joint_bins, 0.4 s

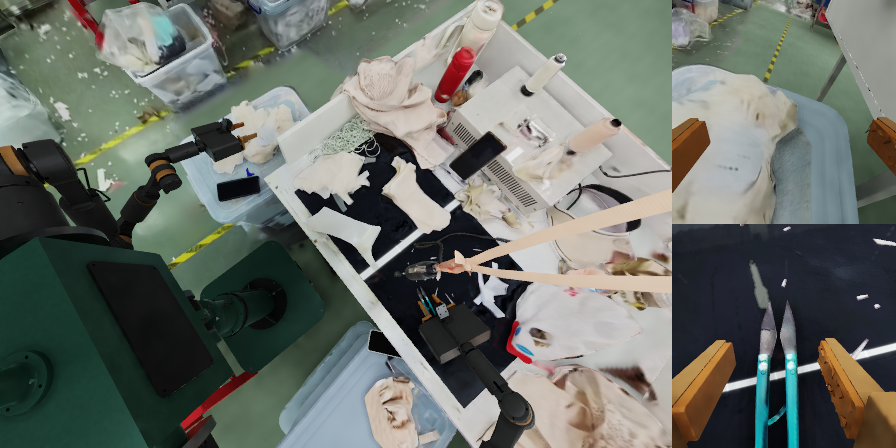R joints 150 -49 29 61 -71 68 -73, 540 -357 477, 17 69 -71, 97 -23 1, 38. L joints -61 -98 110 -145 25 50 -23, 434 422 498, 94 0 -35, 11 -95 28, 72. Camera 368 -141 1228, 14 17 -98, 79 -62 0

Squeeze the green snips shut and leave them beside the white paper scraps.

125 128 128 129 126 125 129 130 128 128 128 128 128 128 128 255
